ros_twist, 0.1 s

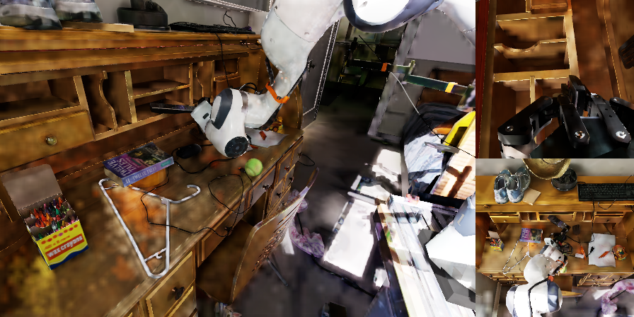R 774 -315 170, 71 -71 2, 8 5 -100, 18. Camera 369 458 445, 25 -84 -48, -94 -32 7

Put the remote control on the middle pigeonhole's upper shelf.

twist: {linear: {x: -0.133, y: 0.028, z: 0.006}, angular: {x: 0.01, y: 0.00, z: -0.39}}
gripper: {position: 0.000}
